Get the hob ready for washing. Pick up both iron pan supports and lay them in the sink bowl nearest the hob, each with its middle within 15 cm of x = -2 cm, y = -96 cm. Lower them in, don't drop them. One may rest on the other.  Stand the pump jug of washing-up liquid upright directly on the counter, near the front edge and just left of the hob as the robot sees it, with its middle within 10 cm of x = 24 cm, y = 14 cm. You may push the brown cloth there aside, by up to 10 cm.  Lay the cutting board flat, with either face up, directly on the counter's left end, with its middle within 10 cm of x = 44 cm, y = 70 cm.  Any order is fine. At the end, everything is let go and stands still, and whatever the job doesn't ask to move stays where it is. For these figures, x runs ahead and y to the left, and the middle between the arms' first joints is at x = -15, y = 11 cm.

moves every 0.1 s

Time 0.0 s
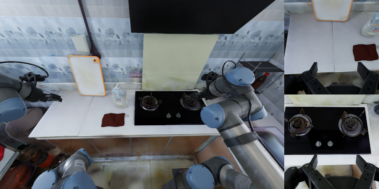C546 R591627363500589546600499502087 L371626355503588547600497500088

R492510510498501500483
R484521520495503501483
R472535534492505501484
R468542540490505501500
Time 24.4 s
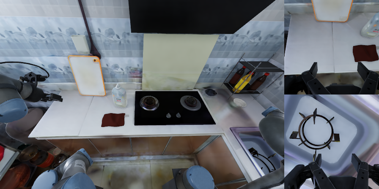C546 R741702322500600500446500584071 L373627356502587549600498500087

L544513525512497502500
L551515529514496502500
L559518533516496502500
L561517534516496502500
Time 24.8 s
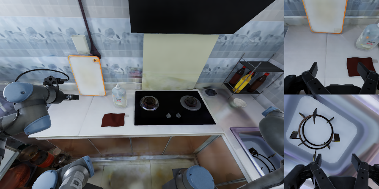C546 R741702322500600500446500584071 L392632367497577564600500505087

L563519536517496502500
L563519535517495503500
L563520535517495503500
L563519535516495503500
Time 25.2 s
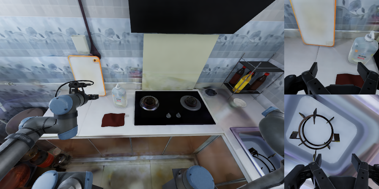C546 R741702322500600500446500584071 L415638379491561579599501511087

L563520535517496502500
L563520535517496502500
L562519535517496503500
L562518536517495503500
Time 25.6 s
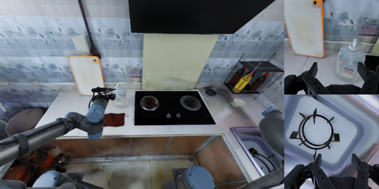C546 R741702322500600500446500584071 L438645391485542590599501516087

L555516531515496502500
L548515527513497502500
L533510518509498501500
L524507513506498501500
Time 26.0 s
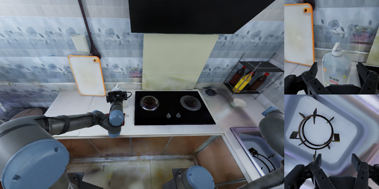C546 R741702322500600500446500584071 L454650400481528594598500520087

L510503506
L505501503
hold
hold
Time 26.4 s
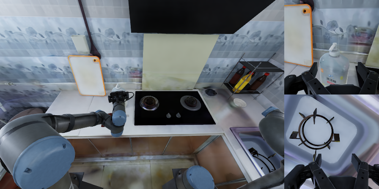C546 R741702322500600500446500584071 L456650401480526594598500521087

L497503511500500500484
L495506522500500500484
L491510536500500500485
L490512542
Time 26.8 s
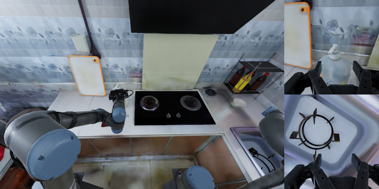C546 R741702322500600500446500584071 L454652409480526594598500521072

L489513544
L490512542
L492509533
L493507526
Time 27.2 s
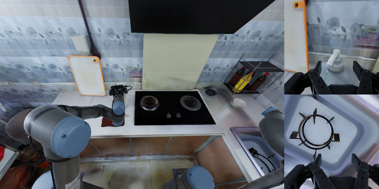C546 R741702322500600500446500584071 L451656423480526594598500521072

L496505515
L497504510
L499502505500500501460
L499501503500500501460
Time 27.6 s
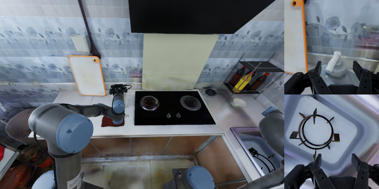C546 R741702322500600500446500584071 L451657427480526594598500521064

L500500501500500500460
L499500500500500500460
L499500500500500500460
L499500500500500500461
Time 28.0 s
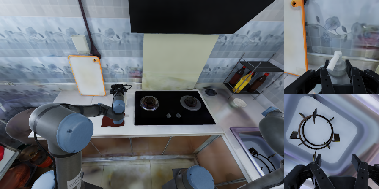C546 R741702322500600500446500584071 L451657427480526594598500521039

L500492499500500500461
L501485497
L502478496
L503476496
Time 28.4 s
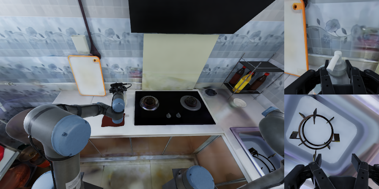C546 R741702322500600500446500584071 L451653426480527594598501521039

L503479497
L502483497
L502490498
L501494499
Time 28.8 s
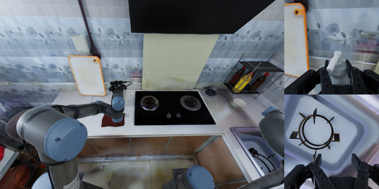C546 R741702322500600500446500584071 L451649425480527594598501521039

L501496500
L500497500
L501497500
L500498500
L500498500
hold
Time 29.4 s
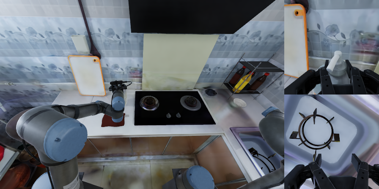C546 R741702322500600500446500584071 L451648425480526594598500521039

hold
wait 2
L507500487500503500490
L513500475500506500490
L523500459500513500490
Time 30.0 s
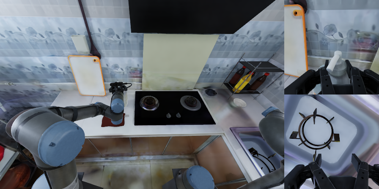C546 R741702322500600500446500584071 L454648419485526595599500516039

L526500453500517500490
L529500448500525500490
L529500448500529500490
L528500449500533500490
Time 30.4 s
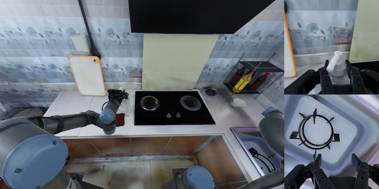C546 R741702322500600500446500584071 L464648401515526595599500484039

L528501450500535500490
L527501450500536500490
L527501450500537500490
L527500449500536500490
